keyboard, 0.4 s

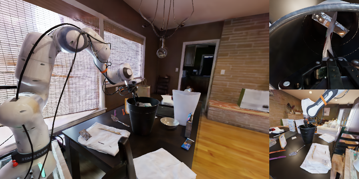R 37 304 864, 34 93 -10, -13 16 98, 1. Camera 549, 1 20 98, 100 -3 0

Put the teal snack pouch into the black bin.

> f11 x1
